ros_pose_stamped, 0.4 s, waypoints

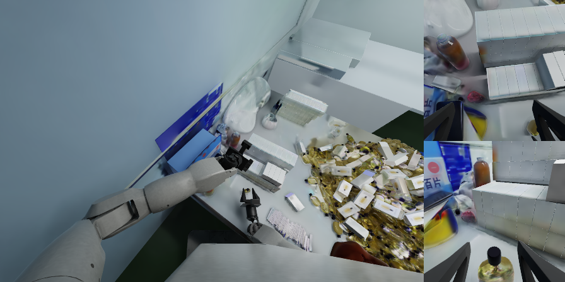R 383 -165 81, 100 1 -7, 1 -100 -7, 53. L 513 -104 272, 54 -45 -71, -64 -77 0, 90. Base. Camera 161 61 999, 53 -1 -85, 0 -100 1
right_pose: {position: {x: 0.3829, y: -0.1652, z: 0.0810}, orientation: {x: -0.731, y: 0.019, z: -0.681, w: 0.027}}
right_gripper: {position: 0.0530}
left_pose: {position: {x: 0.5135, y: -0.1037, z: 0.2718}, orientation: {x: 0.870, y: -0.316, z: 0.355, w: 0.131}}
left_gripper: {position: 0.0898}
base: {forward: 0.0000, left: 0.0000, turn_left: 0.000}

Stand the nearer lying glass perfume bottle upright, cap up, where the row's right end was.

right_pose: {position: {x: 0.3580, y: -0.2053, z: 0.1150}, orientation: {x: -0.771, y: 0.018, z: -0.637, w: 0.024}}
right_gripper: {position: 0.0545}
left_pose: {position: {x: 0.5136, y: -0.1036, z: 0.2719}, orientation: {x: 0.870, y: -0.314, z: 0.358, w: 0.131}}
base: {forward: -0.0001, left: 0.0000, turn_left: 0.000}
